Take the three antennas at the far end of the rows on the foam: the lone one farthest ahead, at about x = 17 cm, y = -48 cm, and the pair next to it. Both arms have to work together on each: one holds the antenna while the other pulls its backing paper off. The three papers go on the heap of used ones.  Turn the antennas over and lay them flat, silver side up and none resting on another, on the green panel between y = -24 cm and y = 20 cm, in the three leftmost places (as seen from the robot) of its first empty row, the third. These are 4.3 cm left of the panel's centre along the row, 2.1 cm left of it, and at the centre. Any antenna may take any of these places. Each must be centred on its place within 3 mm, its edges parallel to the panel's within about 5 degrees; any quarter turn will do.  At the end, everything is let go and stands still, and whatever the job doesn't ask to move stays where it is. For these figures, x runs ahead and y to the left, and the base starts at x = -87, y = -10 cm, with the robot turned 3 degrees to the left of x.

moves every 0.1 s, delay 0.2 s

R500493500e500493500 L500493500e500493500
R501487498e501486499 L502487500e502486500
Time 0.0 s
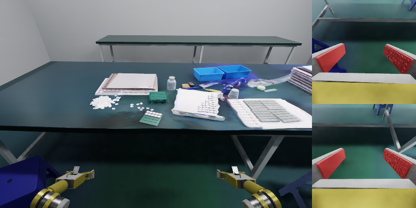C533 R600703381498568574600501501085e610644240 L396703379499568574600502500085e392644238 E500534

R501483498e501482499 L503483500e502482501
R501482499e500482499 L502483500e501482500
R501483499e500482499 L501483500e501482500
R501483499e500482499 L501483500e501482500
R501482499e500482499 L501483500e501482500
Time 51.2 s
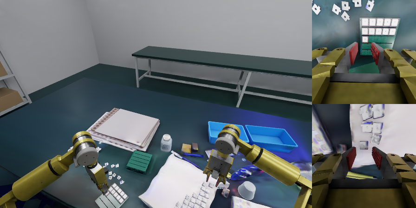C533 R572691357500600500415500553039e621617301 L434689345500600501577501436032e384624293 E500534

R500502499
hold
hold
hold
hold
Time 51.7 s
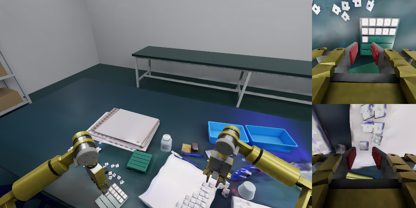C533 R572692356500600500415500552039e622617301 L434689345500600501577501436032e384624293 E500534

R500499501500500500475
R500499501500500500475
R500499500500500500483
hold
hold
hold
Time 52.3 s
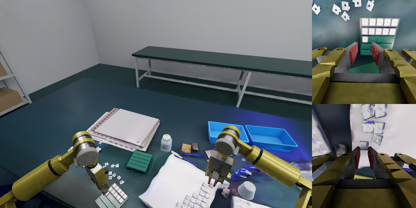C533 R572692356500600500415500552019e622617301 L434689345500600501577501436032e384624293 E500534

R500500500500500500506
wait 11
R500499501500500500490 L505498503501499498482
R500498501 L511497505502497496482
R501494502 L521493510503495492487
R502491503 L529490514504494489500
R500483505 L533489516504493488500
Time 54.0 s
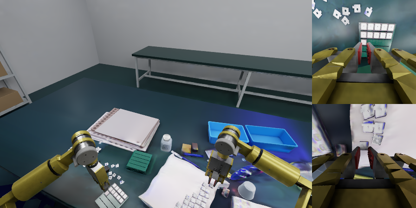C533 R572692356500600500415500552019e622617301 L438687347505600503579498439011e385625293 E500534

R497476505500501502490 L534488517505493488500
R484477511501504508490 L536488517505493487500
R473481516501507512490 L536488517505493487500
R464486520501510516490 L535488517505493487500
R459490524501511518490e483509496 L535488516505493487500
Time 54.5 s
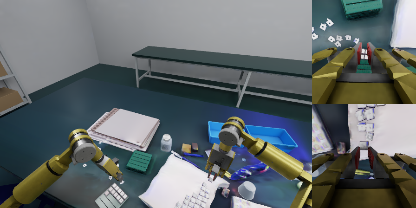C533 R569683360493600501417494555019e621615303 L456682356527595514584484449012e389628290 E500534

R457491524501512519490e481511494 L535489516505493487500
R455491522501512519490 L535489516504493488500
R457492523501511519490 L535488516504492488500
R458492523501511519490 L535488516505493487500
R458491522500512519490 L535489516505493487500
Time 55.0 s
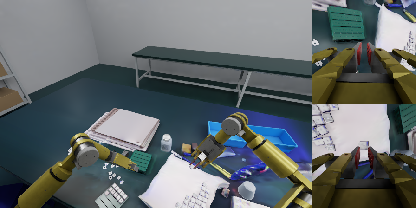C533 R547677373460591508437467571019e614619301 L475675366546584529585468458012e395633285 E500534

R458491522500511519490 L535489516505493487500
R458492522501511519490e475512489 L534490515504493488500
R458492522501511518490e473512488 L532491515503494489500
R457492522500511518490 L527495515503496492500e504499501
R460491521501511518490 L521501514502497495500e498496508
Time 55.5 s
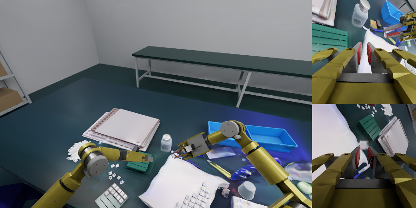C533 R523673386433571521470448580019e605624296 L494669376559568543580452466012e404637278 E500534

R471494514501508513490 L515506513
R481497509500504508490 L512507512
R490498504499502504490e506498503 L508505509
R498500500e512498503 L505503506e492493513
R502501500 L503501503e490494510
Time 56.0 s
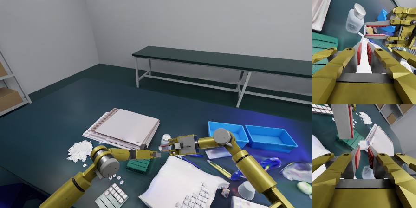C533 R507670394422553532495444582019e596628292 L503671383562563547579447468012e407635281 E500534

hold
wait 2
L499499501499499499500
L500498501497497498500
L500498502494494496500
L500497504492492494500e498496505
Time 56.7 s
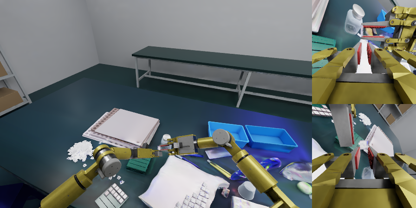C533 R507670394422553532496444583019e598627293 L505671384562563547578446469012e405634283 E500534

L501497504492492494500e496495507
L499497505492492494500
L500497504491491494500
L500497504492492494500
L501497502494494495500e494496506
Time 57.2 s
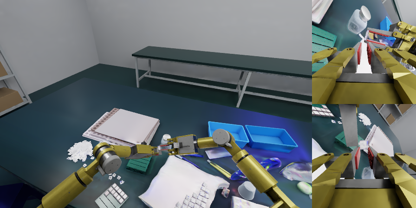C533 R507670394422553532496444583019e598627293 L504670386562563547575435490012e406633285 E500534

L500498501496496497500e489495509
L498500502
L500500501
hold
hold
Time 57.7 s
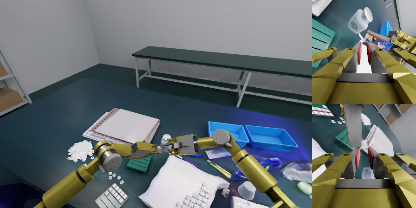C533 R507670394422553532496444583019e598627293 L505669387562563547571430500012e405632286 E500534

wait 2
L500499500
hold
L500499500e491495507
Le491495507
hold
L501499500500500500487
L501499500500500500487
L500499500500500500493
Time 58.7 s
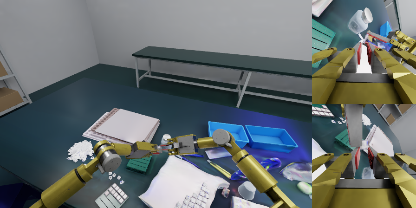C533 R507670394422553532496444583019e598627293 L505669387562563547571430501010e404631288 E500534

hold
hold
hold
hold
hold
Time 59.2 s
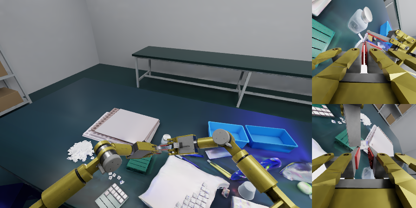C533 R507670394422553532496444583018e598627293 L505669387562563547571430501002e403631288 E500534

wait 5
L501499499
L502499498
Re509498503 L502499498e495497504
Re511498503 L501497497e492496505
L499496496
L496493492
L492491489
L484492492499499499498
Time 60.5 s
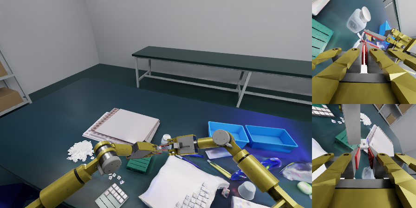C533 R507670394422553532496444583018e600627293 L506667385562563547571429500002e401630289 E500534

Re509497503 L477493495499497499498
Re510497503 L463499503498494499498
L451505509496492499498
R500497496502499501490 L445507513496490499498
R499495493504497502490 L442508515496490498498
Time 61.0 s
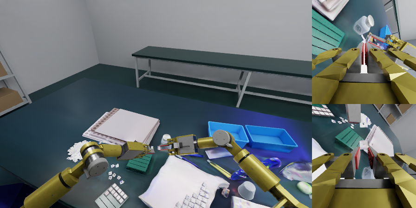C533 R507670394422553532496444583018e602627294 L492664384560563549569428507002e393632285 E500534

R498493486507495503490 L442509515495490498498
R498490481510494505490 L442509515495490498498
R499489477511493506490 L441508516496490498498
R499488476511493505490 L442508515496490499498
R498488475511493506490 L441508515496489499498e485498492
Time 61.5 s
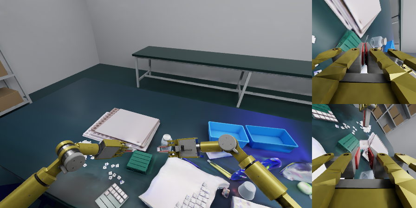C533 R505665387416544532493433573019e606631288 L461669391553565554564427525002e379633280 E500534

R497488475511493506490 L442508516496489498498e488498494
R498488475511493506490 L442509515495490498498
R498488475511492506490 L441508515495490498498
R498487476511492506490 L440506516496489498498
R498487476511493506490 L440508516496489499498
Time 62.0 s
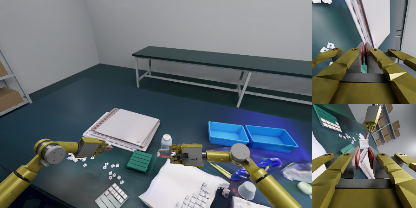C533 R505658375408527528492416554018e610637278 L430674399544569558554428544002e370630277 E500534

R498488476511493505490 L442508516496490499498
R498488476511493505490 L442508515496490498498
R497487476511493506490 L443507515496490498498
R497487476510492506490 L443508515495490498498e495488511
R498487477510492506490 L456511512497492499498e500491510
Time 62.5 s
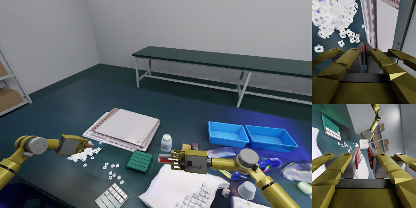C533 R504651362402511519495405532018e611639273 L399679407536572560541431559002e362625279 E500534

R498487477511493506490 L468515509498494499498
R497488477511493505490 L483521504499497499498
R497488478510493505490 L493525501
R498491485506495503490 L498519500
R498495490503497502490 L501512500
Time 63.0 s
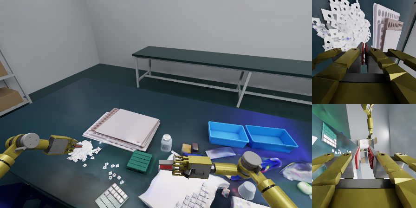C533 R504644349400498505503401510018e610640272 L380687412530574561533432566002e361621282 E500534

R499497495 L501506500
hold
hold
hold
L500499499499500500516
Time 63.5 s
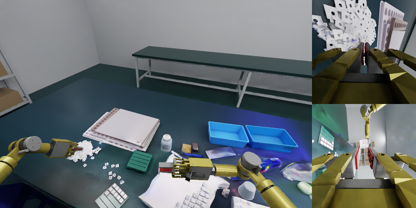C533 R503642346400495502506400505019e609640272 L379693411530574560533433566002e362622283 E500534

L500499499499500500516
L500499500500500501515
L500500500500500500505
hold
hold
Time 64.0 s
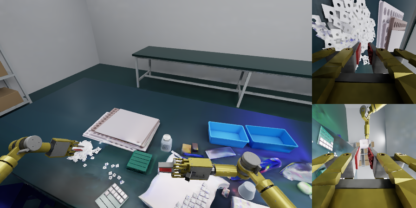C533 R503642345400494501506400505019e609640272 L380692412530574560533433566016e362622283 E500534

hold
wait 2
L501498500
L500496500
L500488500
L501480500
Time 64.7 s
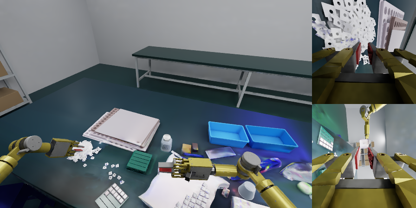C533 R503642345400494501506400505019e610640272 L380692412530574560533433566016e362622283 E500534

L511474493502503498500
L520472487503506496500
L532475478503509494518
L543479470504512492518
L547481466505513491513
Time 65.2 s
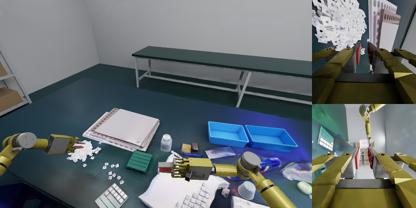C533 R503642345400494501506400505019e610640272 L388680408538571560534429562018e360623279 E500534

L548482465505513491500
L548482465504513491500
L548482466504513491500
L548482466505513491500e510512485
L549482466505513490500e512512487
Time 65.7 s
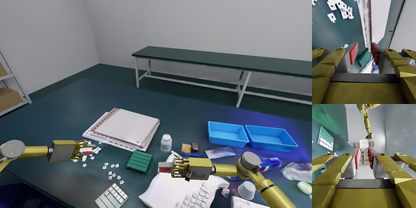C533 R503642345400494501506400505019e610640272 L413669390562557553535419546033e358628268 E500534

L549481466504513490500
L547481466504513491500
L548481466505513491500
L549481466505513490500
L550480466504513490500
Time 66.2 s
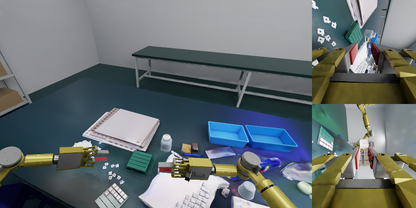C533 R503642345400494501506400505019e610640272 L439659372583541539530409530033e363633262 E500534

L549480466504513491500
L549480466505514491500
L549480466505513490500
L549480466504513490500e527508503
L548481466504513491500
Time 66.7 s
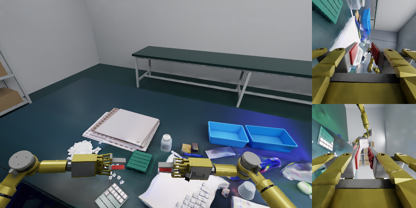C533 R503642345400494501506400505019e610640272 L466649353596522519520403515033e372637262 E500534

L545483472504511492500
L540487478503509494500
L533493488502505496500
L527497495
L518499498
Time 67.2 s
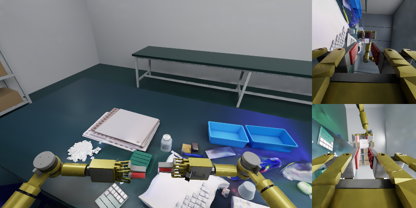C533 R503642345400494501506400505019e610640272 L490642338600508500508400505033e384640265 E500534

L512499499
L506499499
hold
hold
hold
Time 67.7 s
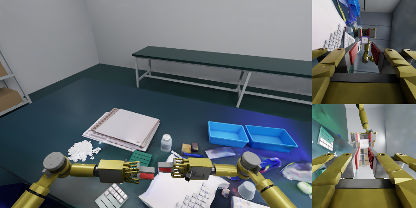C533 R503642345400494501506400505019e610640272 L497641337600506499506400504033e388641266 E500534

L501500500
L503500500
L506499500
L509499500
L509500500
L508500500
L506500500
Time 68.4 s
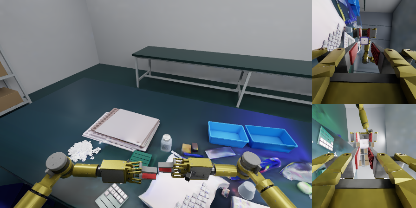C533 R503642345400494501506400505019e610640272 L500641337600506499506400504033e390641266 E500534

L505500499
L503499499
L502499500
L501500500499500500481
L500500500499500500481
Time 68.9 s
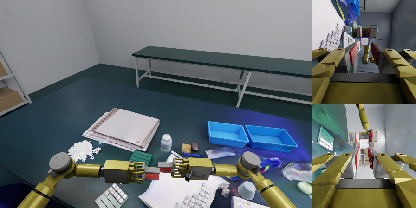C533 R503642345400494501506400505019e610640272 L503641337600506499506400505033e391641266 E500534

L500499500500500500487
L500499500500500500495
L500500500500500500495
L500500500500500500495
L500499500500500500505
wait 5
R500499500500500500523 L500500500500500500490
R500499500500500500523
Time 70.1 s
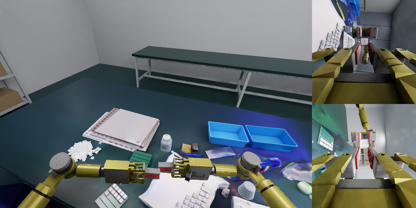C533 R503642345400494501506400505019e610640272 L503641337600506499506400505019e391641266 E500534

R500500500500500500519
R500499500500500500505
hold
hold
hold
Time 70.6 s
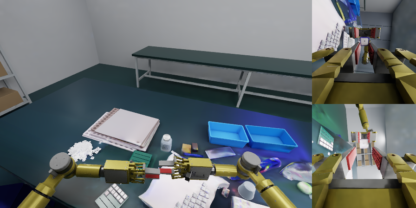C533 R503642345400494501506400505039e610640272 L503641337600506499506400505019e391641266 E500534

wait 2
R503500500
R506500500
R511502501500501497500 L498499500
R516504501499502495500 L495499500
R521508502497503490500 L488503500501501503490
R523514504494505485500 L482506501503503506490
R524516503494506482500 L478511501505505512490
R525516503494506481500 L476516501506506516490
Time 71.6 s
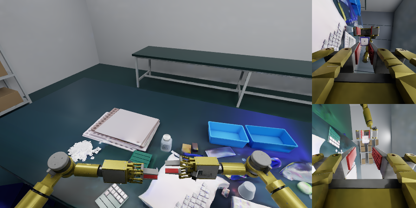C533 R511644347400506505495401510039e617639270 L500642337600509498509401504019e389640268 E500534

R525516504494506481500 L474518501508507517490
R525516504494506481500 L474520502508507518490
R525516504494505481500 L474520502508507519490
R525516505494505481500 L475518502508508518490
R525515505494506481500 L474518502508508518490
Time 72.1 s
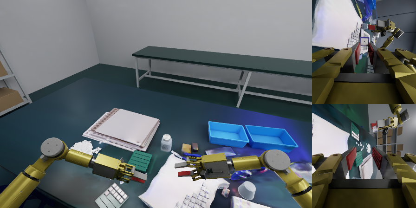C533 R524654349410541514463411526039e631635269 L487652337591539489538408490019e379633278 E500534

R525515505494506481500 L474518502507507518490
R525515505494506480500 L474519501508508518490
R525514506494506481500 L474519501508508518490
R524513506494505481500 L474519501507507518490
R524513506494506481500 L475518502508507518490
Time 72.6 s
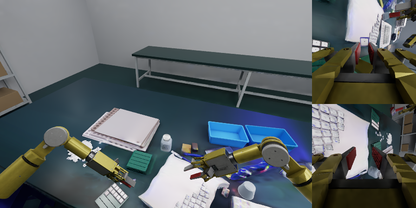C533 R538663352433573515438434542039e635629280 L473663337570570484564429470019e373624289 E500534

R523513506494506482500e484489525 L475518502508508518490
R523513505494506482500e481489524 L475518501507508518490
R523513505494506481500 L475518501507507518490
R523513505494505482500 L476518501508507518490
R523514506493506482500 L475519501508508518490
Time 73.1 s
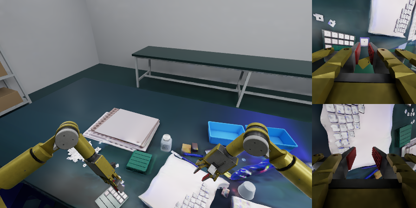C533 R553672354466594511425467557039e629621293 L458674338539591488578460453019e374617297 E500534

R523514505493506482500 L474518501507508518490e516504502
R517517504495504486500 L477519501506507516490e519511497
R511521503497503490500e481500505 L483521500505506513490
R505521501498502495500e487506498 L489523499503504508490
R500521500 L494525499502502505490e511518486
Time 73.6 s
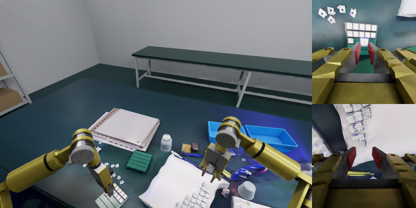C533 R565681357497600502426497567039e619615304 L444685339507600498579493439019e379618299 E500534

R500515499 L497519499e514520483
R500508499 L502512498
R500503500 L502506499
hold
hold
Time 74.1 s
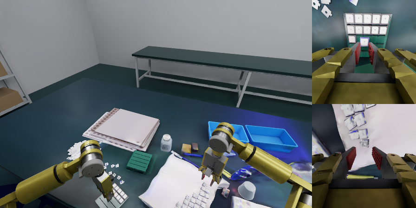C533 R566689357500600500427500568039e616617303 L441694339499600500578501437019e384624294 E500534

hold
R499501499 L500501500
R499502499 L500502500
R498504499 L500505500
R497505499500499500500 L500508501500500499490e508511488
R498505499 L499508501e509513486
R499504499 L501508500
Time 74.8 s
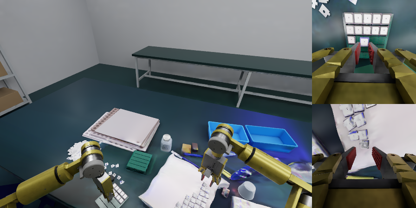C533 R565691357500600500426500568039e616618302 L441696339500600500577501437019e384624294 E500534

R500503499 L501506500
L500505500
L500503500e506506493
L500502500e507507492
L501501499
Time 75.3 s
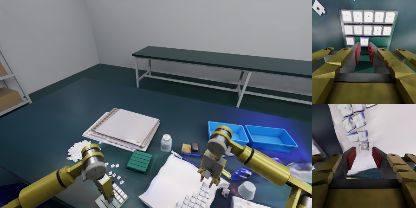C533 R565692356500600500426500567039e615618302 L441700339500600500577500437019e386628290 E500534

hold
hold
hold
R500500500500500500475 L500500500500500500514
R500500501500500500475 L500500500500500500509
R500499500500500500483 L500500500500500500507
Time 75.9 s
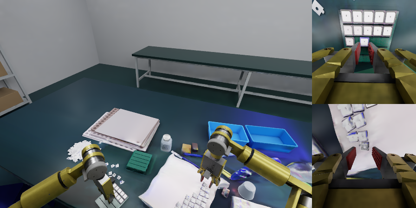C533 R565692356500600500426500567035e615618302 L442700339500600500578500437019e388629289 E500534

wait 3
R500500500500500500506
hold
L500499500
L500498500
L500495500
L500492500
L500488500
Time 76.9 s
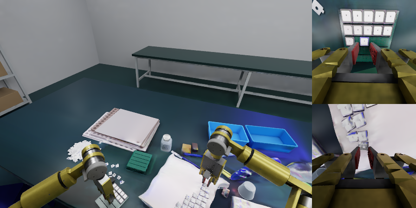C533 R565692356500600500426500567019e615618302 L441700339500600500577500437027e388629289 E500534

L501484500e506500500
L501482501e507500500
L501481500
L501486500
L501491501
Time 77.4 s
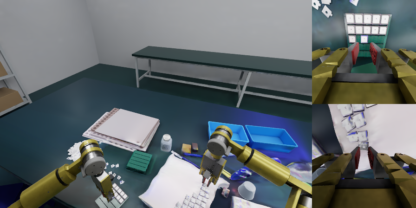C533 R565692356500600500426500567019e615618302 L441693339500600500578500437027e390629289 E500534

L500495501
L500498500
hold
hold
hold
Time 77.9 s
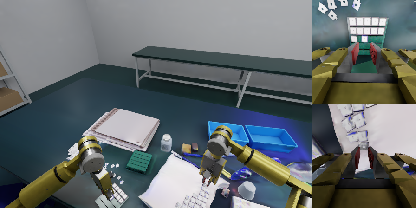C533 R565692356500600500426500567019e615618302 L441689339500600500577500437027e391628290 E500534

R500499501500500500490 L505497503501499498488
R501498501 L510496506502498496488
R502495502 L518493512503496492491
R502492503 L526490517504494489500
R501484504 L530489519505493488500
R499477505500500501490 L531488520505493487500
R488478510501503506490 L530488520504493488500
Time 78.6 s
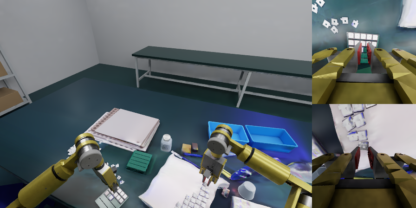C533 R565690357500600500426500567019e615618302 L450686345513599507581493442012e392629289 E500534

R479481515502505511490e494501499 L531488519504492488500
R470486519503506515490e492506496 L532488519505492487500
R462490523503508518490 L531488520505493487500
R461491524502509519490 L531488519505493487500
R462491524503509519490 L531488519505493487500
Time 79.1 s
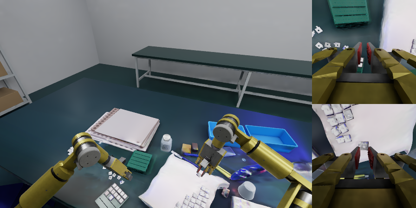C533 R555680365482598504433485573019e613617303 L468679357535592519585477453012e396632286 E500534

R463491524503508519490 L531489519505493488500
R462492524502508519490 L532489519505492487500
R462492524502509519490e481513489 L532489519504493487500
R462491523503509519490e479513487 L530489518504493488500e504503494
R460491523502509519490 L530489519505493488500e502503494
